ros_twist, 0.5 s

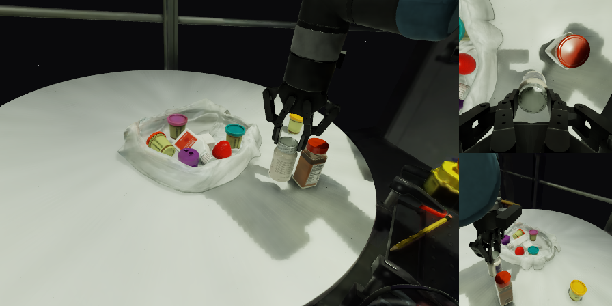R 434 21 131, 0 0 -100, -98 -21 0, 36. Camera 299 457 383, 42 -70 -57, -80 -58 12

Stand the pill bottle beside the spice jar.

twist: {linear: {x: -0.026, y: 0.002, z: -0.056}, angular: {x: 0.01, y: 0.00, z: -0.02}}
gripper: {position: 0.000}
